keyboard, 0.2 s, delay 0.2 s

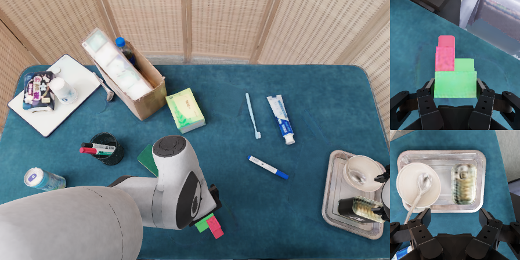R 482 671 79, 0 100 0, -33 1 -94, 74. L 19 775 39, 21 91 -35, -86 0 -51, 57. Camera 847, 0 93 36, 100 0 0

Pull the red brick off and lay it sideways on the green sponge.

R> a13 f1 w18 i1 q1 x15 L> a3 r7 w17 q4 x40
